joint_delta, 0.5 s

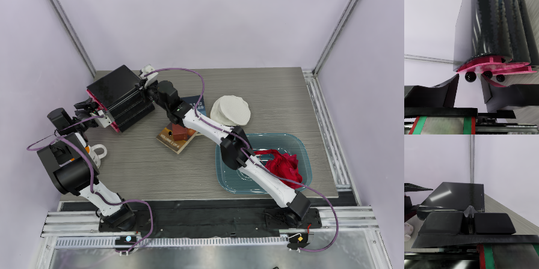R joints 50 163 154 14 0 0, 499 283 201, 64 76 7, 77 -64 -1, 0. L joints 35 97 47 26 54 84, 430 458 158, 90 -36 -24, -36 -32 -88, 56. Camera -182 17 951, 51 0 -86, -1 -100 -1

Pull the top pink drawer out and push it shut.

R500520530430500500500 L500505497511495497501
